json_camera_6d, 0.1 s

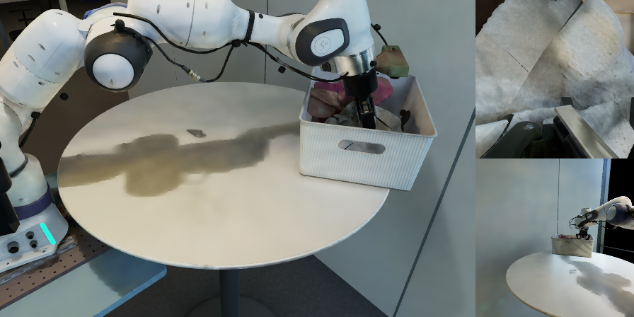R 327 -65 894, 34 82 47, -19 54 -82, 44. Camera 544, 0 -83 -55
{"arm": {"position": [0.327, -0.065, 0.894], "rotation": [0.923, -0.188, -0.337, -0.188, 0.543, -0.818], "gripper": 0.044}}

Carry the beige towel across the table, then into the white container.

{"arm": {"position": [0.322, -0.078, 0.888], "rotation": [0.922, -0.190, -0.337, -0.186, 0.545, -0.818], "gripper": 0.044}}
